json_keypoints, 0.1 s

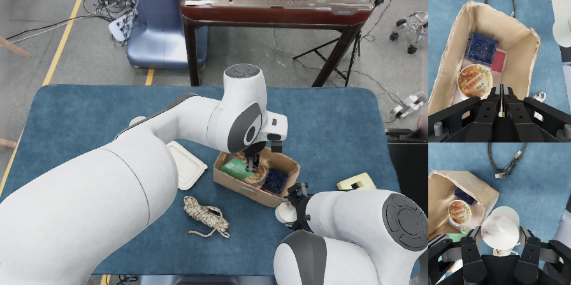R 332 -243 227, 15 15 -98, -98 -10 -17, 51. L 464 -168 183, -31 -22 -93, -94 20 27, 2. Camera 252 -42 870, 39 -1 -92, 2 -100 1
{"right": {"points": [314.1, -260.8, 344.7, 367.2, -239.5, 233.3, 297.0, -246.8, 221.4]}, "left": {"points": [501.1, -141.8, 294.1, 453.4, -165.6, 186.1, 474.2, -170.0, 180.1]}}

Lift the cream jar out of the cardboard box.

{"right": {"points": [314.1, -261.0, 344.6, 347.4, -241.6, 229.9, 316.7, -244.7, 224.7]}, "left": {"points": [497.2, -141.0, 249.7, 451.2, -169.2, 142.0, 470.1, -173.5, 136.9]}}
